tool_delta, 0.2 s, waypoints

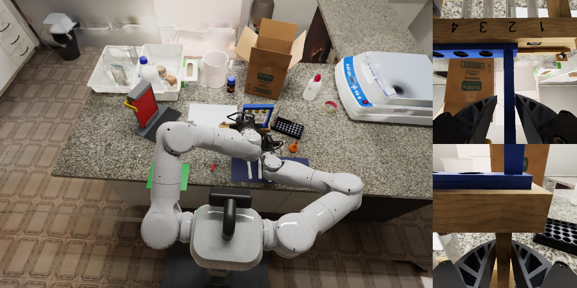R 261 1015 713, -2 25 97, 100 0 2, 14. L 143 867 711, -1 42 91, -100 0 -2, 34. Camera 1079, 1 84 54, 100 -1 0

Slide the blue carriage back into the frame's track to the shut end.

R498500499500499500526 L499502487499499500500
